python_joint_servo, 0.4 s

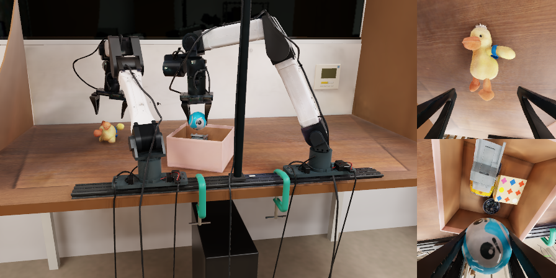R joints 64 117 106 -81 0 74, 173 93 145, -1 -1 -100, -18 -98 1, 48. L joints 15 138 134 -83 -9 21, 449 397 116, 0 17 -99, -10 -98 -17, 92. Camera -875 224 422, 94 -15 -30, -16 -99 0
right.servo_j([1.111, 2.045, 1.857, -1.411, 0.000, 1.286])
right.gripper.move(0.048)
left.servo_j([0.260, 2.407, 2.332, -1.446, -0.159, 0.372])
left.gripper.move(0.092)

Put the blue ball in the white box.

right.servo_j([1.125, 2.053, 1.874, -1.401, 0.000, 1.303])
right.gripper.move(0.004)
left.gripper.move(0.093)
